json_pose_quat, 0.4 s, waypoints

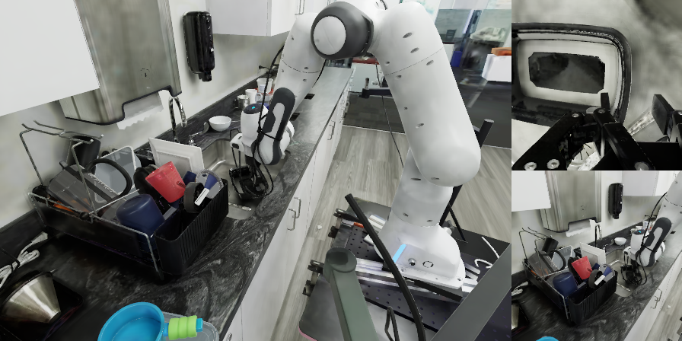R 555 -143 116, 11 -22 -97, -69 68 -24, 46. Camera 94 670 741, 42 -74 -53, -87 -49 0
{"arm": {"position": [0.555, -0.143, 0.116], "rotation": [0.011, -0.380, 0.917, -0.124], "gripper": 0.046}}

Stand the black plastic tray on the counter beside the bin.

{"arm": {"position": [0.563, -0.152, 0.041], "rotation": [0.013, -0.380, 0.917, -0.123], "gripper": 0.045}}
